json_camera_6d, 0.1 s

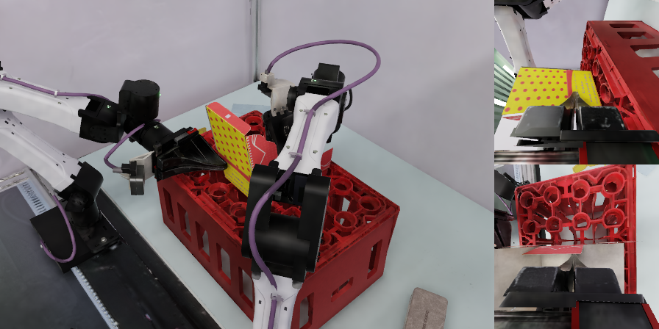R 44 -10 911, -53 18 83, 79 -24 56, 0. L -55 2 831, 74 53 -41, -12 71 70, 0. Camera 817, 1 -76 -65
{"right": {"position": [0.044, -0.010, 0.911], "rotation": [-0.299, -0.954, 0.020, 0.794, -0.237, 0.560], "gripper": 0.000}, "left": {"position": [-0.055, 0.002, 0.831], "rotation": [-0.661, 0.464, -0.589, -0.123, 0.708, 0.695], "gripper": 0.000}}

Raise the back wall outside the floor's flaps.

{"right": {"position": [0.042, -0.001, 0.917], "rotation": [-0.300, -0.953, 0.047, 0.794, -0.222, 0.566], "gripper": 0.000}, "left": {"position": [-0.051, -0.006, 0.827], "rotation": [-0.673, 0.471, -0.571, -0.097, 0.708, 0.699], "gripper": 0.000}}
